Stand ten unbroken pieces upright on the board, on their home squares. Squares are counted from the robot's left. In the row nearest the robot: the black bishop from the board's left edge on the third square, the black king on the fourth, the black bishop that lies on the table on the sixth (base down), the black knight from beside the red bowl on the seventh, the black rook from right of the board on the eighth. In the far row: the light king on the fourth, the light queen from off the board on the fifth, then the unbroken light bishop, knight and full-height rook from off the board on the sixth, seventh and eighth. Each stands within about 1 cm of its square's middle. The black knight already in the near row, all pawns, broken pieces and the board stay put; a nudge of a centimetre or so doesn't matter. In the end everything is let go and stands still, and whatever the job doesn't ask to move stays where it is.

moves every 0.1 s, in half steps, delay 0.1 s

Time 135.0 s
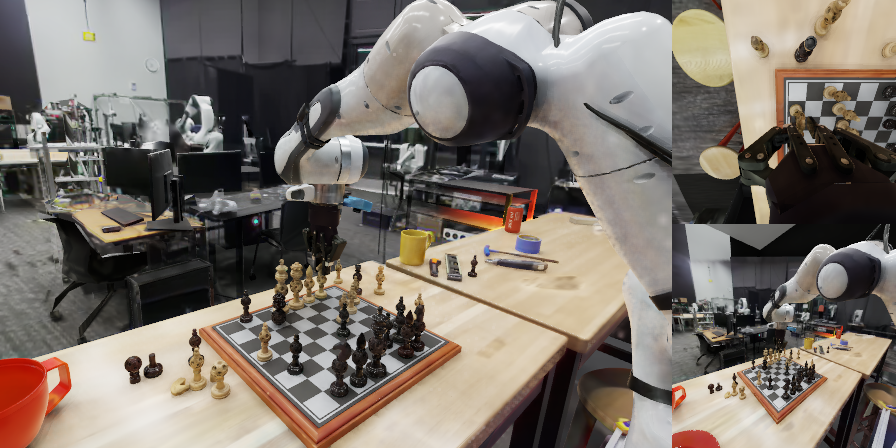C515 R495587456500600500566500425023e541486351

R502498496
R502500496
R502466496
R503432498
R515412505
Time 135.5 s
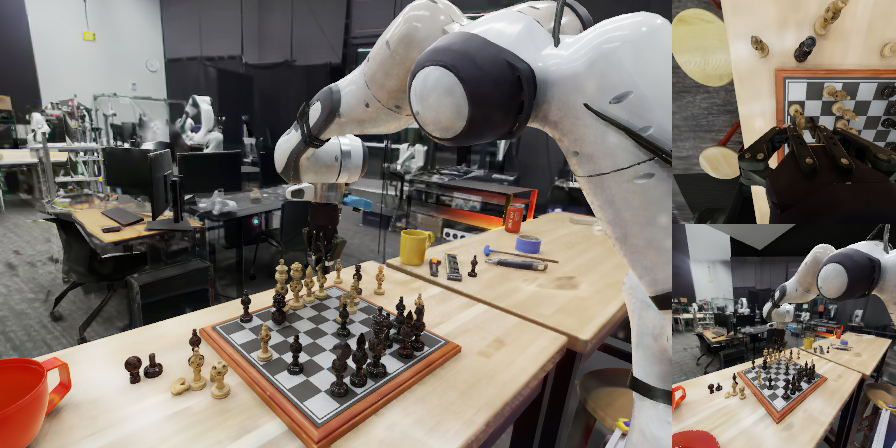C515 R495585456500600499566500425023e542485351

R527404508
R552424514500502500518
R571448520500502500518
R583480524499500498516
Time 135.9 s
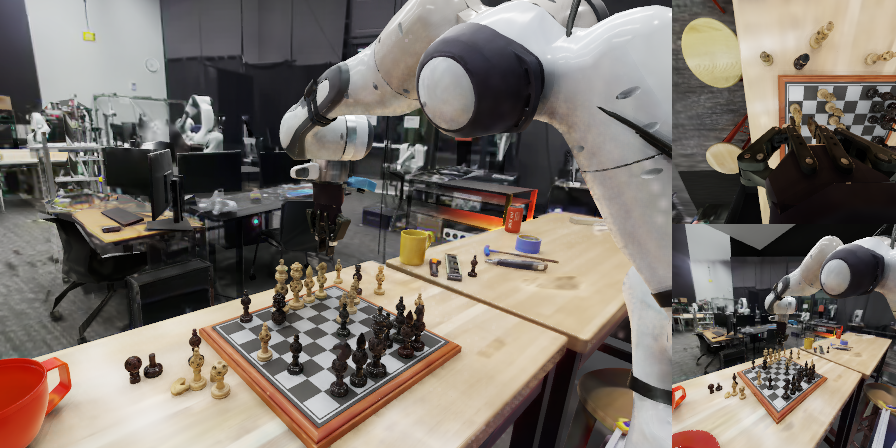C515 R497574459499600500565500424029e544484352

R588502528499498498508
R590516527
R589522526
R585526528
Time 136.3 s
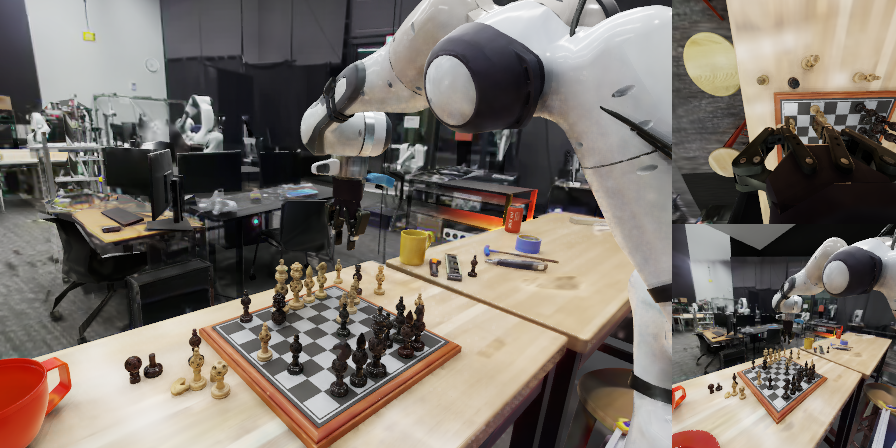C515 R511574466499600499564499423041e547483355

R582526530e528492520
R577532533e526496521
R575536534
R569544531504496499500
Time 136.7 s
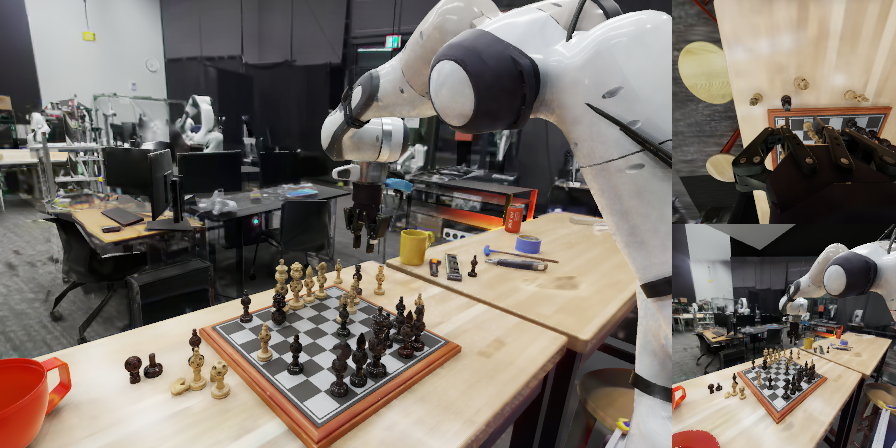C515 R523577471499600497564499423041e550483358

R559548528505496497500
R542546520506496498500
R526546514504496499500
R514544510504496499500
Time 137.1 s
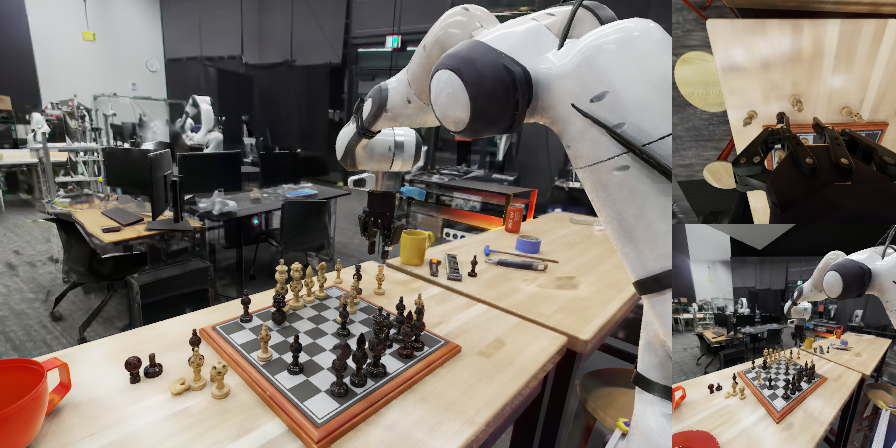C515 R531582474500600498564498423041e551484361

R508540509504496502500
R507534507504496502500
R506528506504496502500
R503524505504496502500
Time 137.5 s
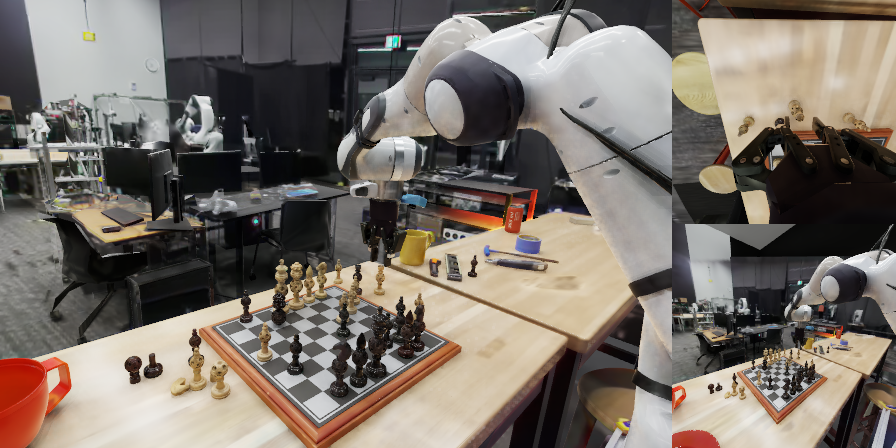C515 R533587475501600498564497424041e550486363

R501524504505498504500
R501526504505498504500
R502526503505498504500
R501520502
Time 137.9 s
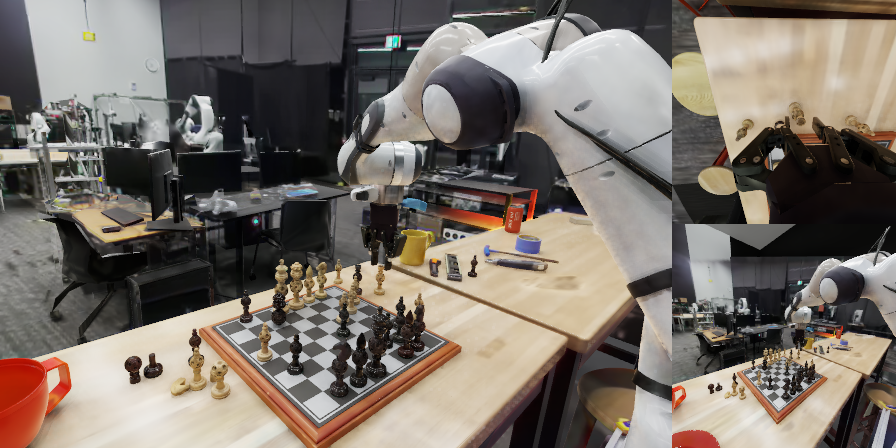C515 R533590475501600498564497424041e549487364

R501514502
R498510501
R498506501504496502500
R498506501
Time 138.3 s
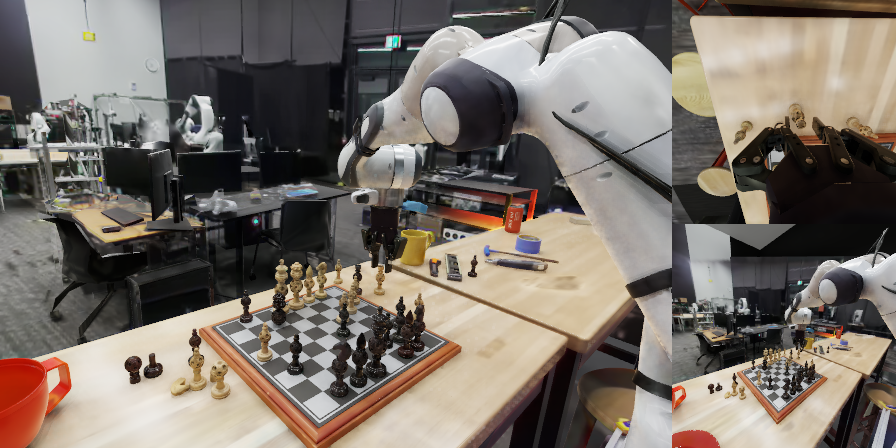C515 R533591475501600498565498424041e549488364

R499506498
hold
hold
R498496497
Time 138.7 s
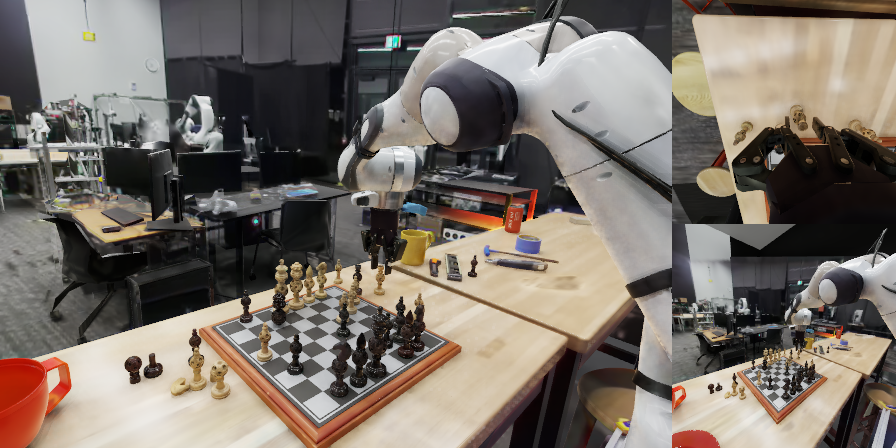C515 R533593476501600500566499425041e549488364

R498494497
R498494497
R498494497
R498496497
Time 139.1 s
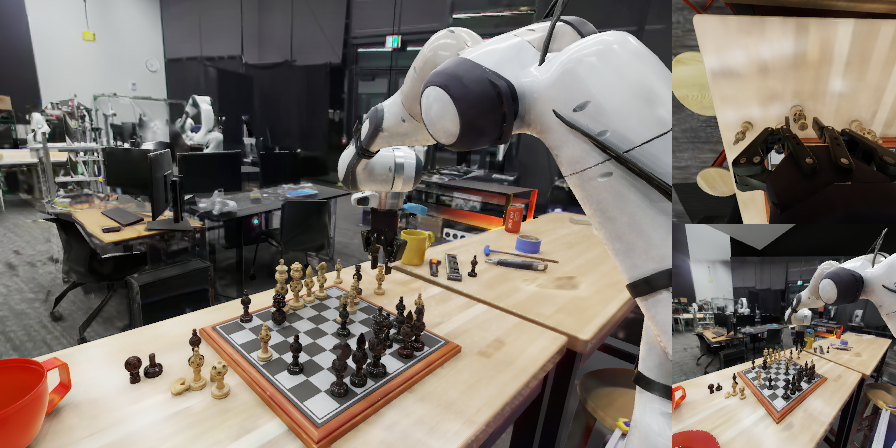C515 R533592476501600500566499425041e549487364

hold
hold
hold
hold
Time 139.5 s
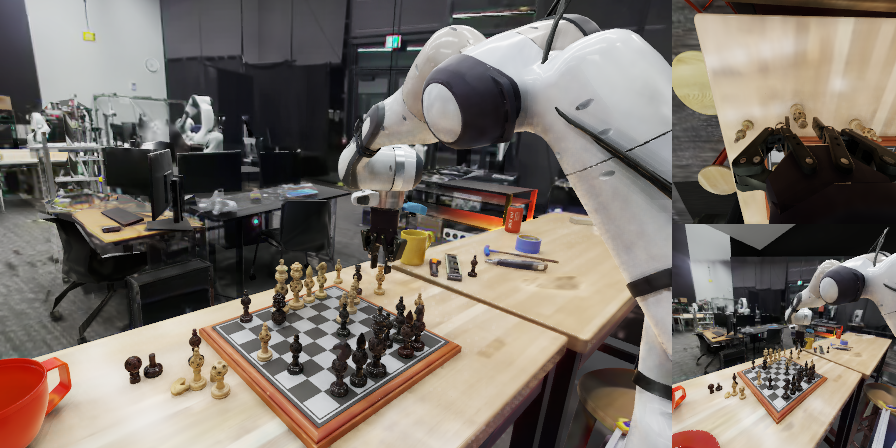C515 R533592476500600500566500425041e549487364

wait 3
R503500501500500500460
R503500501500500500460
R503500501500500500461
R501500502500500500471
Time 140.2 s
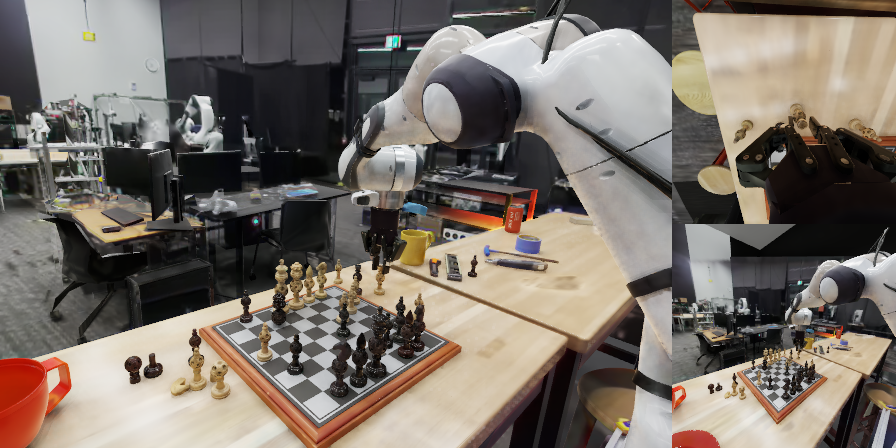C515 R533592475500600500566500425025e549487364

R501500502500500500479
R501500502500500500484
R500500500500500500484
R500500500500500500484
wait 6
R500456500
R500412500
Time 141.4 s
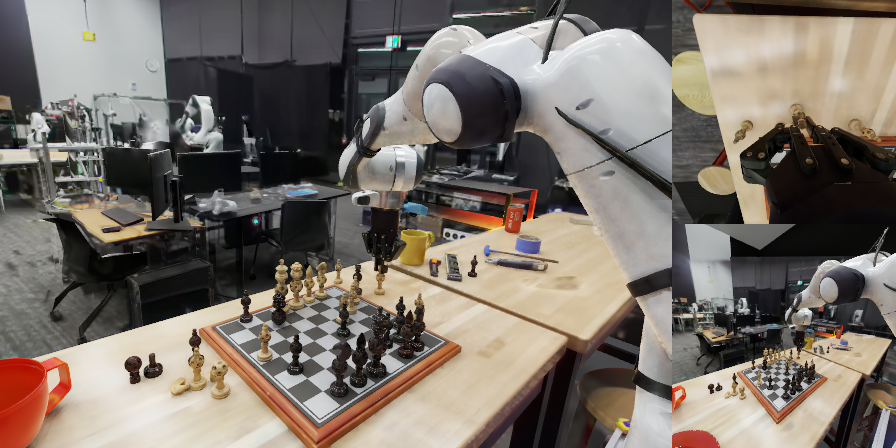C515 R533592476500600500566500425017e550487364

R500378500
R502358496
R492368488
R481386482498504494490
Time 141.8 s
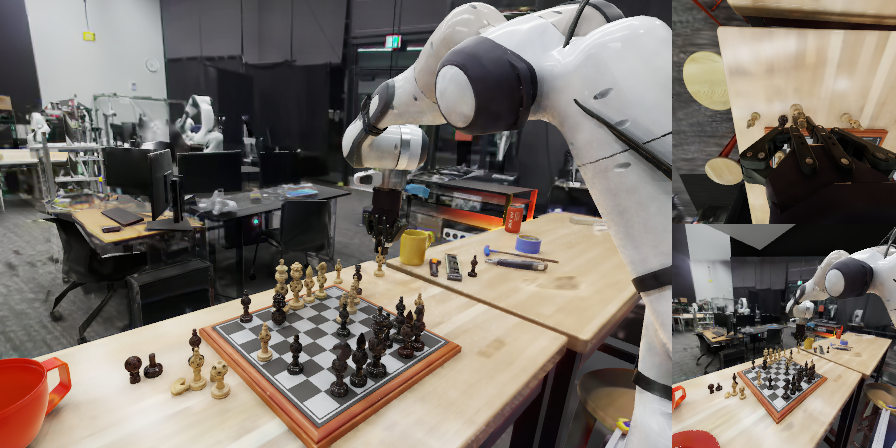C515 R532577477497600500567502426017e553483361

R456422474497504492490
R438450467499504491490
R424478464498504489490e486500485
R420496462500504488490
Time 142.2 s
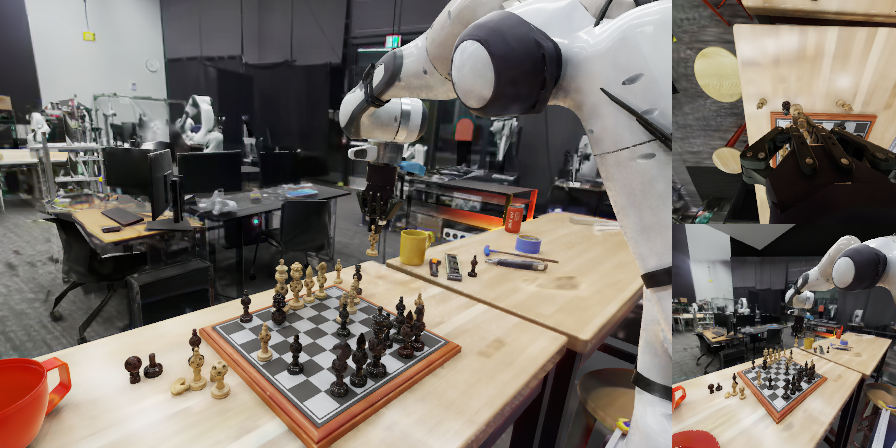C515 R524564473495600500567503426017e555479358

R420508462498506489490
R422512465499506491490
R428524471499506491490
R431536476501504490490
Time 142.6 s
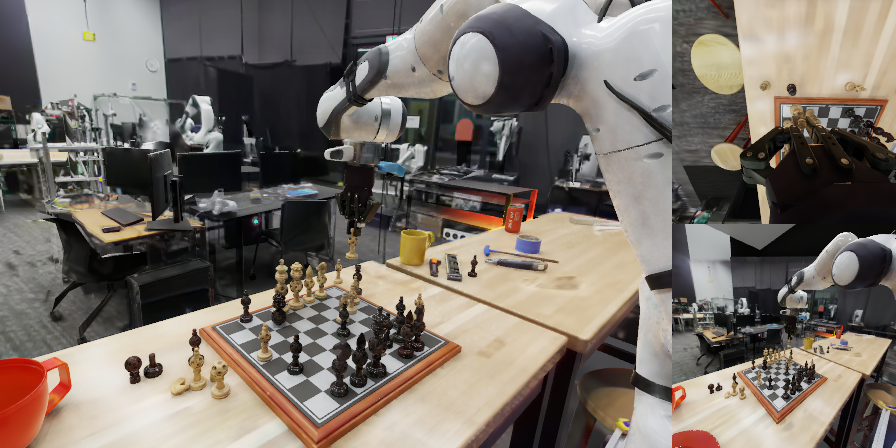C515 R510566466496600499567502426017e553480356

R448558486503504491490
R462572496503506491490
R479570504504506492490
R490566507503506493490
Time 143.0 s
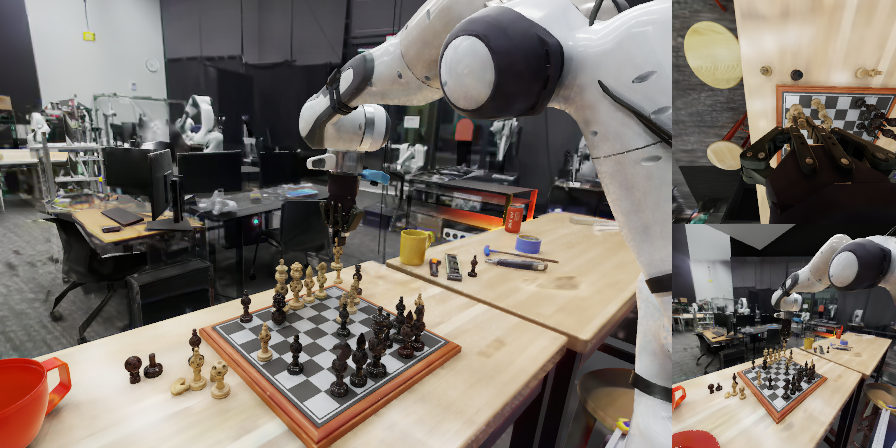C515 R503573462498600498567500426017e550481355

R494556509504506495490
R494548509502506496490
R494542509503506498490
R494536509503504498490
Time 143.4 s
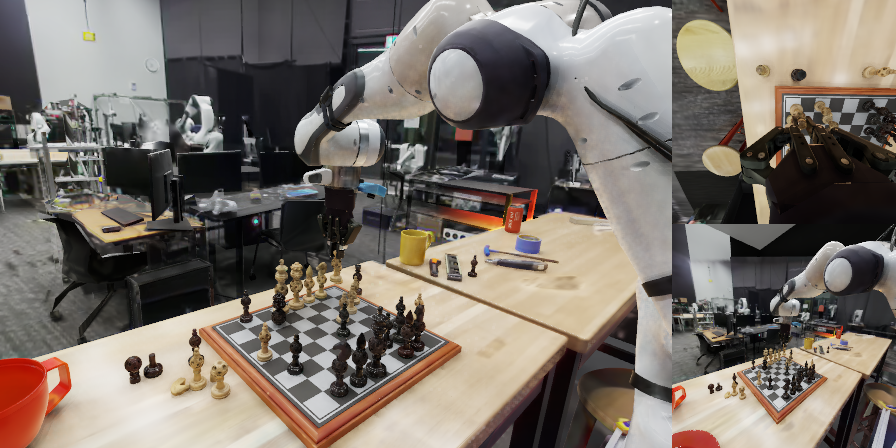C515 R503580462499600498567499426017e548483356

R494532509
R496532508
R496532508
R497532509
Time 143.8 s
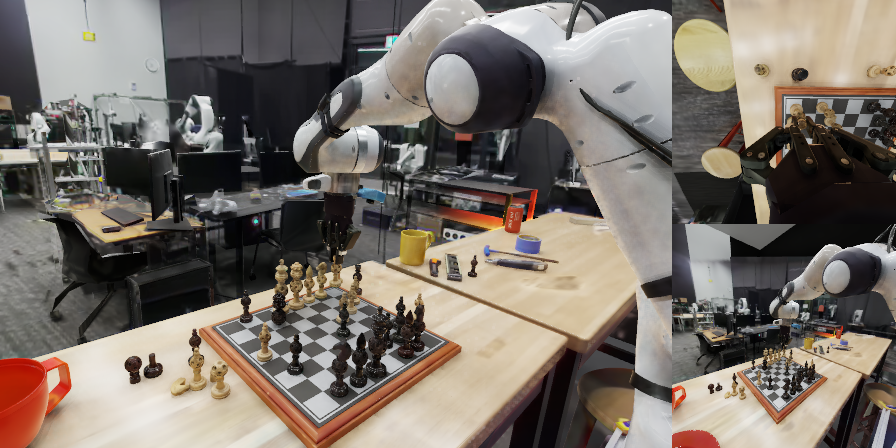C515 R503583462499600499567499425017e547484356

R497528509
R495522511
R495518511
R495514511
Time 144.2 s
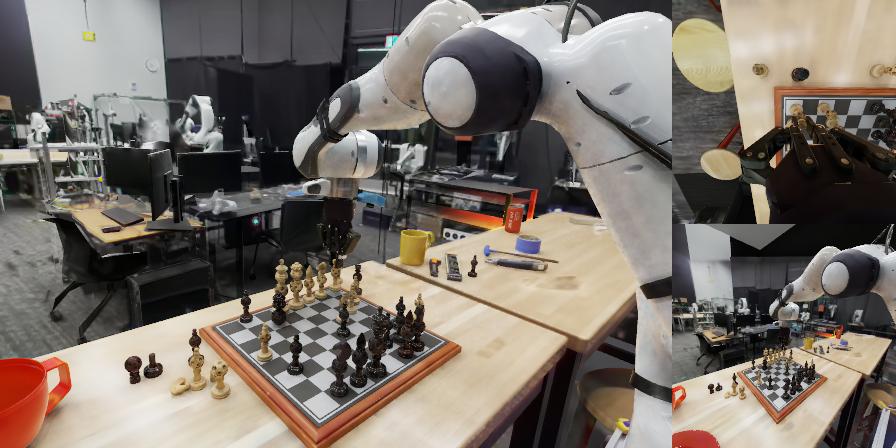C515 R503584462499600499566499425017e546484356

R497512509
R497512509
R497512509
R498510508
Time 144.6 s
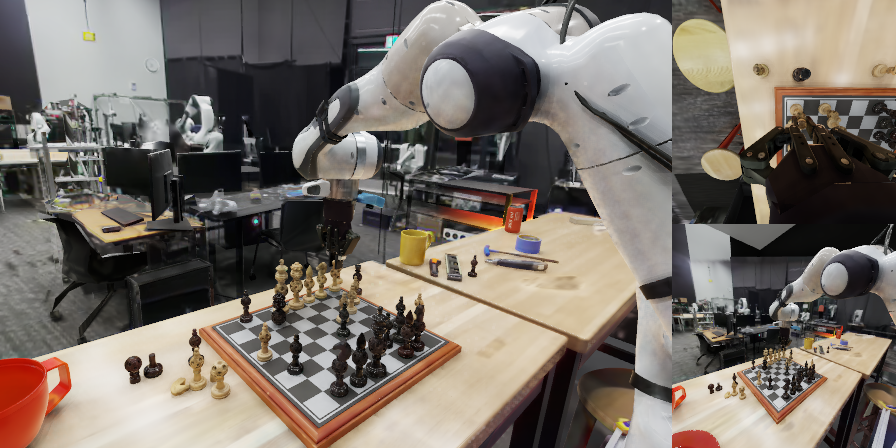C515 R503585463499600499566500425017e546485357

R499504506
R499498506
R498494504
R499496503
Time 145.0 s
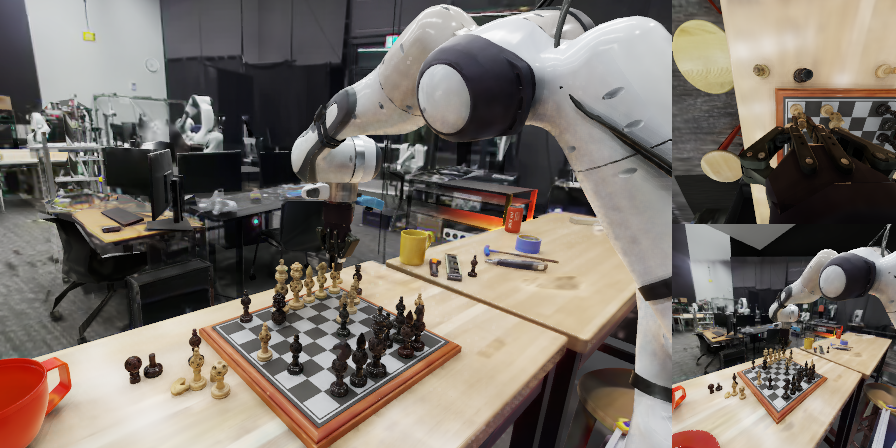C515 R503587463500600500566500425017e545486357

hold
hold
hold
hold
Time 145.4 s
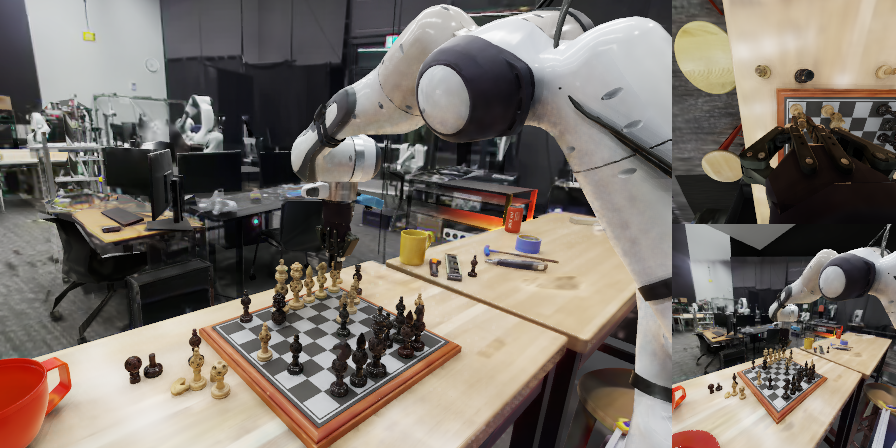C515 R503586464500600500566500425017e545486357

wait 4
R501500497
R501500497500502500514
R501502497500502500512
R501502497500500500512
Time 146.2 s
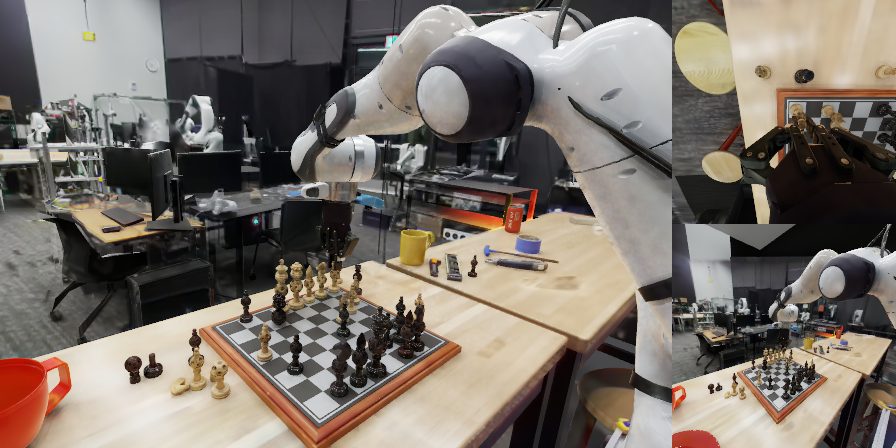C515 R502586464500600500566500425020e545486357

R501502497500500500505
hold
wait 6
R504474502
R508446504
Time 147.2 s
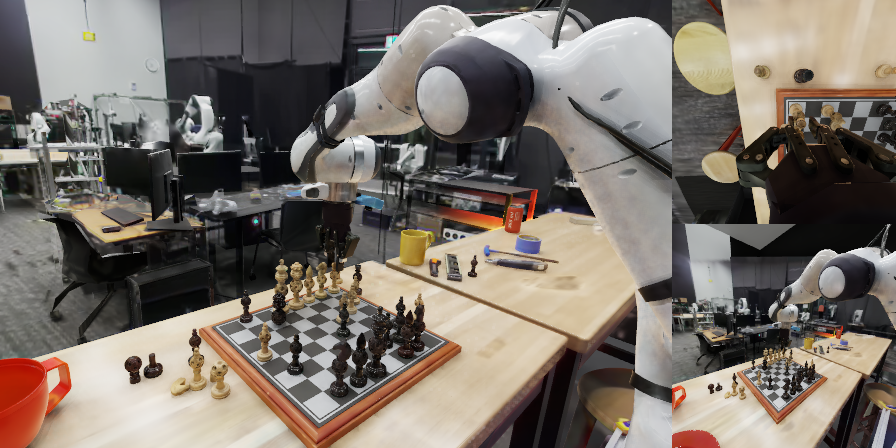C515 R503587464500600500565500424029e545486357

R523436516498500501512
R538432525498500501512
R555456536498498501511
R566484545
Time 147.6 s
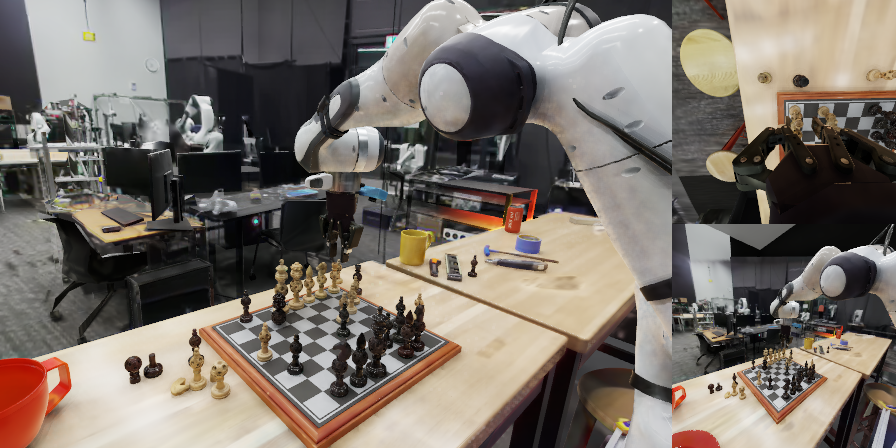C515 R505580466500600500564501423040e546485357

R565514544
R554532539
R537538531
R517544522
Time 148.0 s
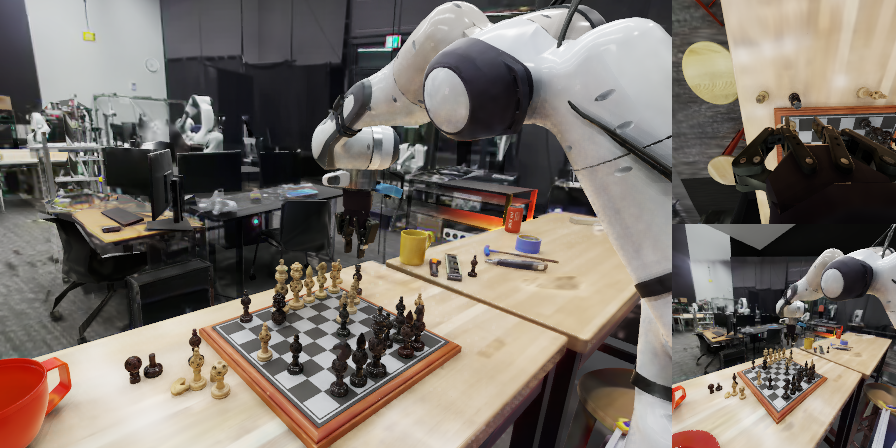C515 R516581472500600500564499423041e548486360

R506542520
R499536520
R499532520504494502500
R499524520504496502500
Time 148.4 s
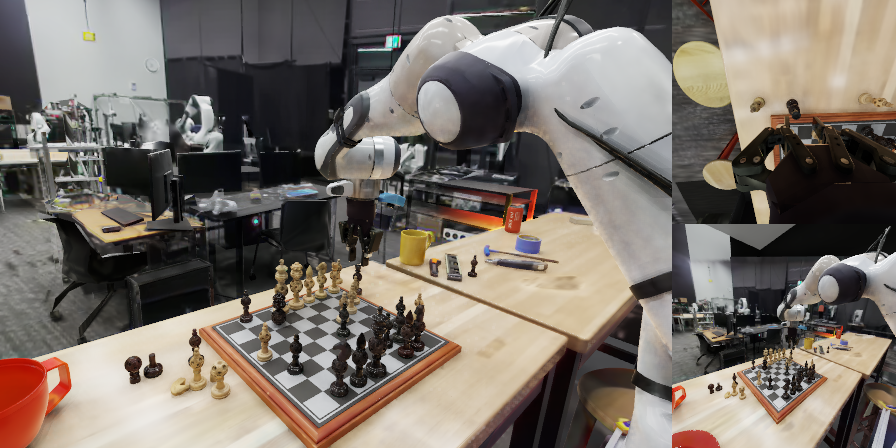C515 R518586472501600498564498423041e547487362

R499522517502496503500
R498520516502496503500
R498522516502494503500
R498522516503494505500e511504517
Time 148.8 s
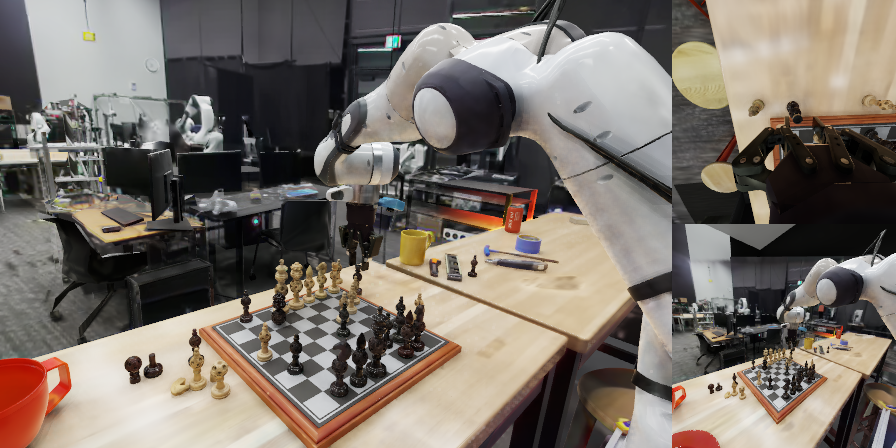C515 R518590473502600498564497423041e546489363

R497518517503494505500e513502516
R497512514503496505500
R502506513502496503500
R500502512504496502500
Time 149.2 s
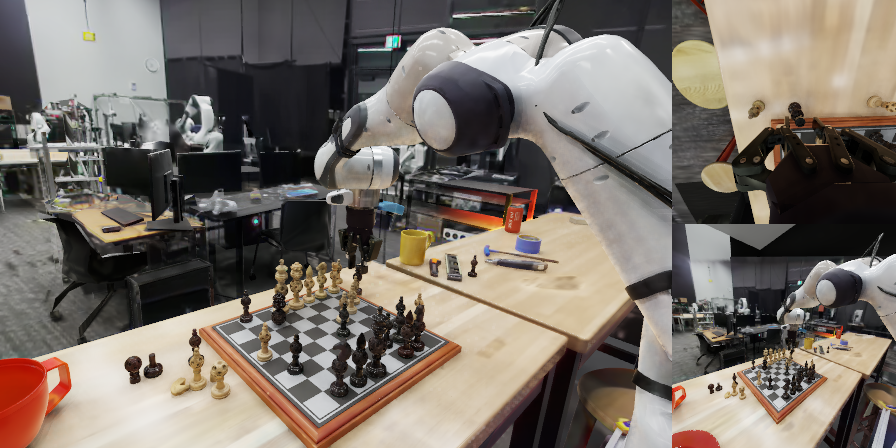C515 R518592473501600498564498423041e546489364

R499500510504494502500
R498500511504494502500
R500500507
R503498505
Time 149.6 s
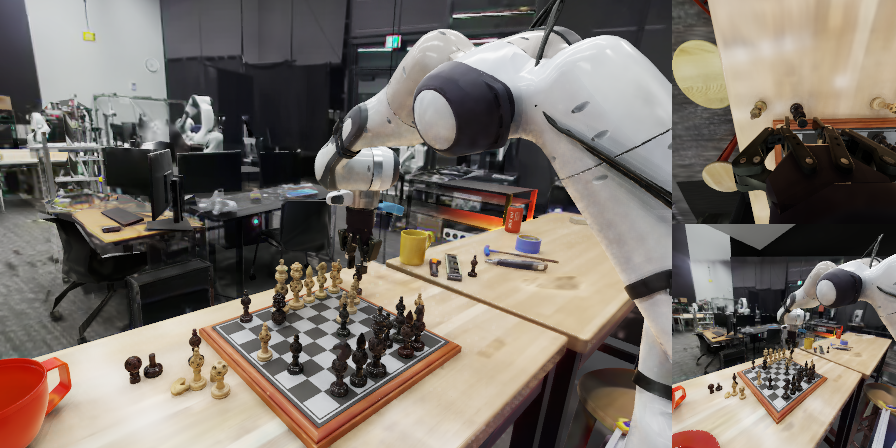C515 R517592474500600500564500424041e547490364

R504496502
R503494501
R501494497
R498494497
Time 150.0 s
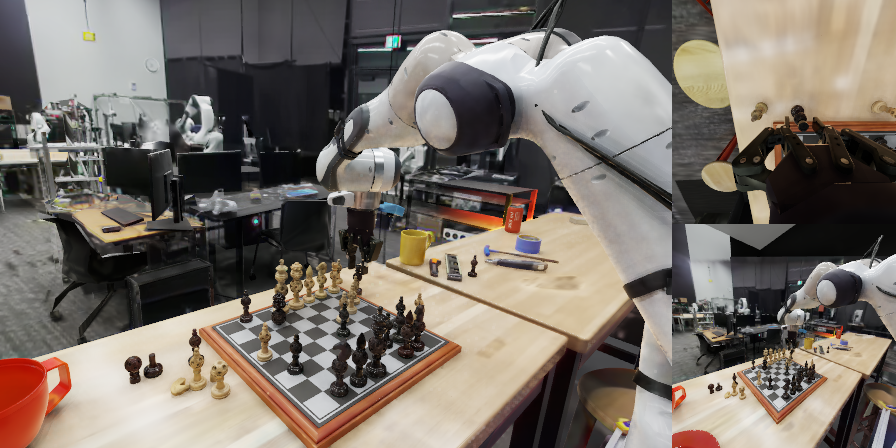C515 R518593475500600500566500424041e547490365

R498496497
hold
hold
R503502498
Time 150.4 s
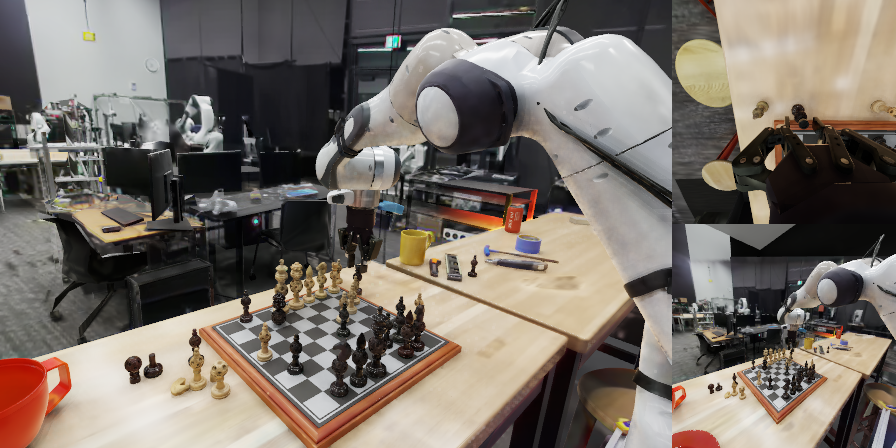C515 R518592475500600500566500425041e548489365

R503502498
R504502492
R505502489
R503502491499502498460
R502500492500502500460
R499498496500502500461
R499498496500500500471
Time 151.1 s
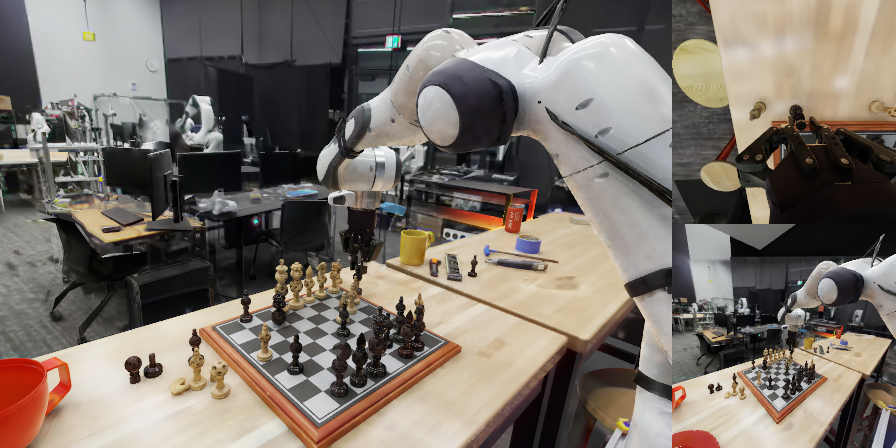C515 R518592474500600500566500425025e548489365

R498498497500500500479
R498498497500500500484
R498498497500500500484
R498498497500500500484
hold
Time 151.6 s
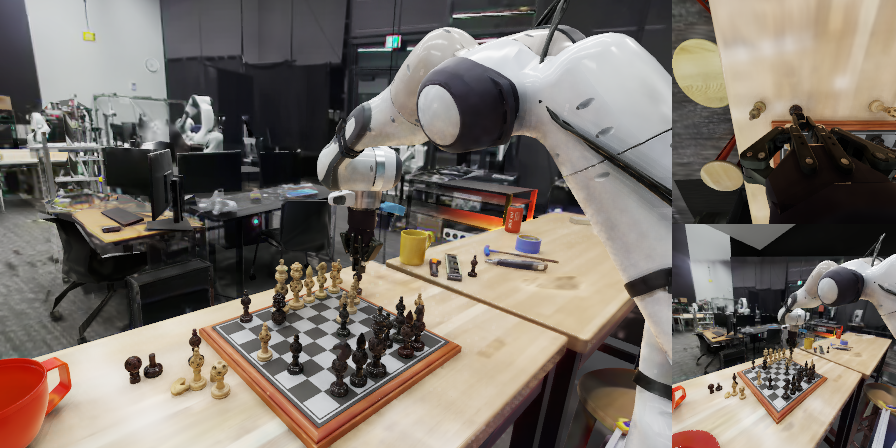C515 R518592474500600500566500425017e548489364

hold
hold
hold
hold
